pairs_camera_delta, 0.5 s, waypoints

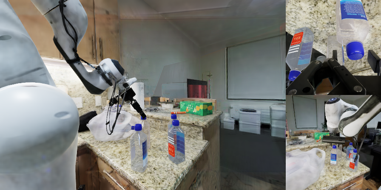R 0 110 634, 58 81 11, -15 -3 99, 56. Camera 319, -4 -100 -4

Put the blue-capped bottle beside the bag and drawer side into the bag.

position x=+6 y=+12 z=+8 rotation rx=-0.2 ry=+0.1 rz=+1.0 grip=-5
